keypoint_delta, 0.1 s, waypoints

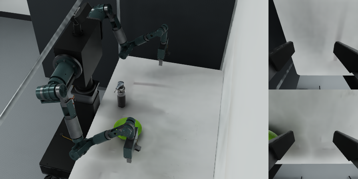R -19 1646 1137, -1 100 -1, -23 -1 -97, 80. L 198 1651 1950, -1 100 1, -25 0 -97, 80. Camera 1785, 0 71 71, 100 0 0

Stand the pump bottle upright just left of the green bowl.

R501500502
